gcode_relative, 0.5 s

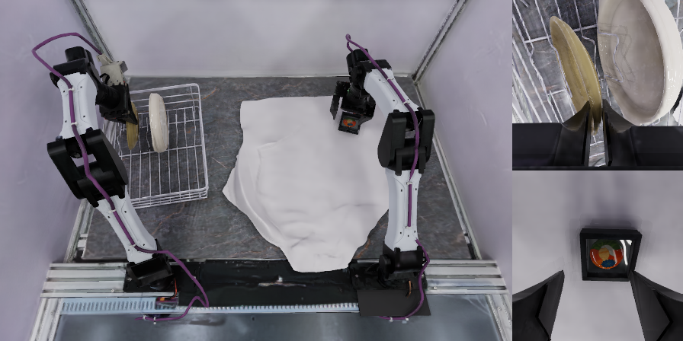R 511 -264 50, 31 -10 -95, -28 -96 1, 82. L 423 411 160, 40 -22 -89, -3 -97 23, 9. Camera -160 47 890, 49 0 -87, -1 -100 -1

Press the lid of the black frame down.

T1 G91 G1 X-0.5 Y1.0 Z-8.6 A0.3 B0.7 C-0.1 S82.0
T2 G91 G1 X1.7 Y-8.2 Z37.4 A0.0 B-0.1 C0.0 S0.0
